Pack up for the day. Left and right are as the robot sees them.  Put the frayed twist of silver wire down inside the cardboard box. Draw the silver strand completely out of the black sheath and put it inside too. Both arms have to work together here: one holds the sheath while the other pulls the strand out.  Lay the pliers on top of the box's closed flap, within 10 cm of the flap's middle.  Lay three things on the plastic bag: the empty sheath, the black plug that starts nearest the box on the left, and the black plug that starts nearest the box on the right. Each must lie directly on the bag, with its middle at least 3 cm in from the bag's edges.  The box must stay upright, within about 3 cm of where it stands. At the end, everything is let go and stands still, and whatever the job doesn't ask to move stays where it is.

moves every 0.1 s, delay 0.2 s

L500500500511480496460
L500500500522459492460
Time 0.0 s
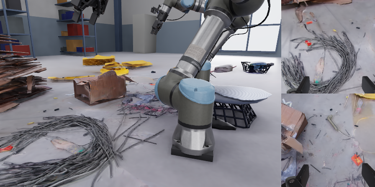C515 R523489629455588515534501594087 L450487422453587517534500594087

L500500500530444489460
L500500500530444489460
L500500500530445489460
L500499500530445489469
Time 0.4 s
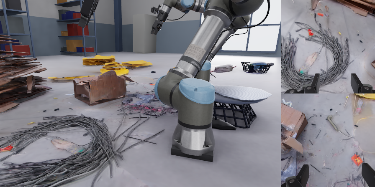C515 R523489629455588515534501594087 L450487422453587517485474595052

L500499500519465493480
L499499500508485497495
hold
hold
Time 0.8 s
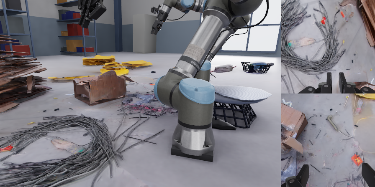C515 R523489629455588515534501594087 L450487422453587517435453560016

L499503503
L498514514502500497500
L498531532504501493500
L500548550506501489500
L505561565505501486500
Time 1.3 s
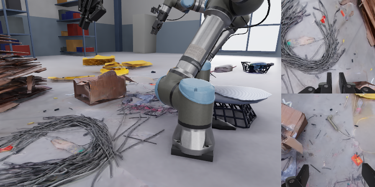C515 R523489629455588515534501594087 L450490425455587518434454559016

L515570575504500484500
L527576582502500483500
L540578582500500484500
L549576577497501486500
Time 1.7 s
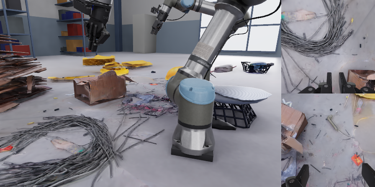C515 R523489629455588515534501594087 L453512449471593524427462557016

L555569566495500488500
L554559552495500490500
L546545537496500493500
L531529522497500496500
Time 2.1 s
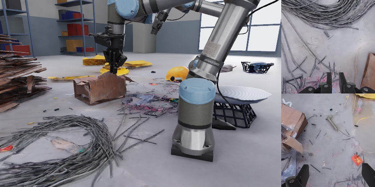C515 R523489629455588515534501594087 L470538476487597521422477558016

L514513509
L504504502
hold
hold
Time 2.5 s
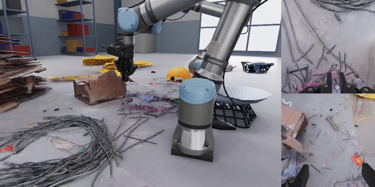C515 R523489629455588515534501594087 L480548483492598517421483559016

hold
L506506502499500499500
L520518510498499497500
L541535519496498495500
L562550523494497495500
L575558520492497495500
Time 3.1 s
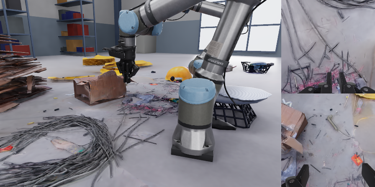C515 R523489629455588515534501594087 L485552486494599516420486558016

L580558512491496496500
L576552504491496497500
L563542498492497499500
L541527496495498500500
